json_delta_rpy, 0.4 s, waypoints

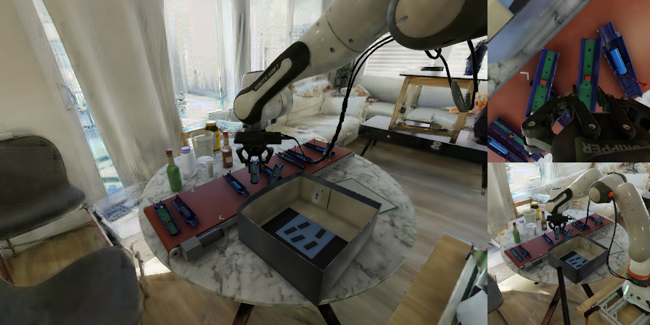R 681 44 95, 0 1 -100, 66 76 1, 36. Camera 118 510 510, 71 -53 -46, -60 -80 -3

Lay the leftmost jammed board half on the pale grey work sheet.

{"arm": {"position": {"x": -8.8, "y": -6.4, "z": 40.2}, "rotation": {"roll": -0.5, "pitch": -0.2, "yaw": 1.0}, "grip": 0.00}}
